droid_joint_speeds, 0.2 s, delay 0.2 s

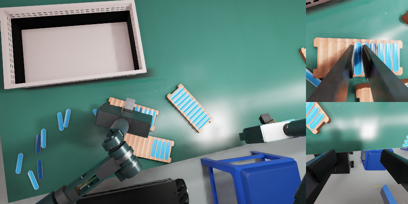R joints -71 72 100 -112 16 134 -4, 421 -426 116, -2 -2 -100, -1 -100 2, 80. L joints -124 -110 151 -60 -7 72 -42, 562 -51 33, 36 -23 -90, -39 -92 7, 13. Camera 444 3 797, 17 -17 -97, -15 -98 15

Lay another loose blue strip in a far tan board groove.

[0.00, 0.00, 0.00, 0.00, 0.00, 0.00, 0.00, 0.00, 0.00, 0.01, -0.01, -0.01, -0.02, -0.01, 0.05, 0.71]
